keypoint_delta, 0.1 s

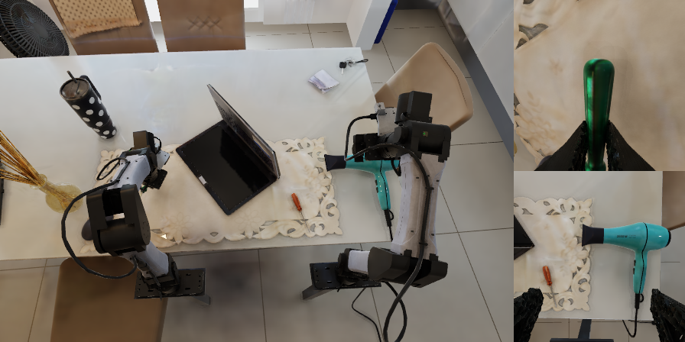R 313 682 415, -2 89 45, 100 0 6, 94. L -359 935 439, -27 94 19, 90 32 -30, 18. Camera 996, 1 89 45, 100 -1 0

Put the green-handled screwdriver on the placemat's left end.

R500500500 L423487537505488547509497519
